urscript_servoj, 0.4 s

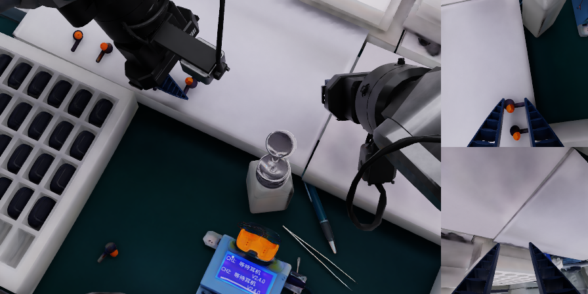R joints -83 -41 89 -76 112 -38 -53, 542 -30 114, 44 29 -85, -52 86 3, 44. L joints -64 49 -63 -58 -74 -65 -3, 457 181 75, 0 -44 -90, -99 13 -6, 29. Camera 146 -20 861, 29 14 -95, 43 -90 0
servoj([-1.4409, -0.7192, 1.5493, -1.3246, 1.9545, -0.6694, -0.9260]) # right
rq_move(144) # right
servoj([-1.1125, 0.8540, -1.1041, -1.0088, -1.2960, -1.1338, -0.0552]) # left
rq_move(182) # left

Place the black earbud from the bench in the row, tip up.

rq_move(142) # right
servoj([-1.0961, 0.8105, -1.1016, -0.9417, -1.2906, -1.1252, -0.0141]) # left
rq_move(202) # left
